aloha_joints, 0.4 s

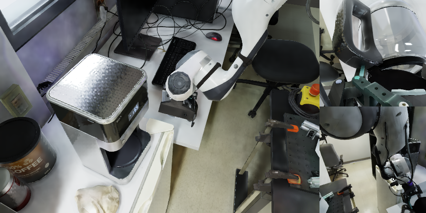R joints -39 52 34 -111 -93 121 149, 578 -176 26, 9 -60 -80, 100 4 8, 87. Camera 463 524 787, 18 -61 -77, -96 -29 0
[-0.687, 0.903, 0.594, -1.943, -1.617, 2.119, 2.607, 1.00]

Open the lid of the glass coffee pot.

[-0.687, 0.925, 0.606, -1.914, -1.551, 2.087, 2.610, 1.00]
